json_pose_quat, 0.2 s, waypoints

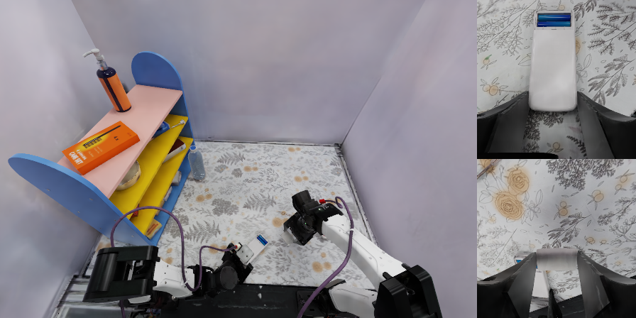R 214 -200 69, 24 -1 -97, -75 -64 -18, 46. L 130 -18 21, 65 -62 -43, -69 -72 -1, 54. Camera -75 8 859, 64 1 -77, 4 -100 1
{"right": {"position": [0.214, -0.200, 0.069], "rotation": [0.046, -0.900, 0.420, -0.109], "gripper": 0.046}, "left": {"position": [0.130, -0.018, 0.021], "rotation": [0.194, 0.784, -0.320, 0.496], "gripper": 0.054}}

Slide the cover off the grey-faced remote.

{"right": {"position": [0.214, -0.221, 0.060], "rotation": [0.034, -0.897, 0.417, -0.141], "gripper": 0.035}, "left": {"gripper": 0.040}}
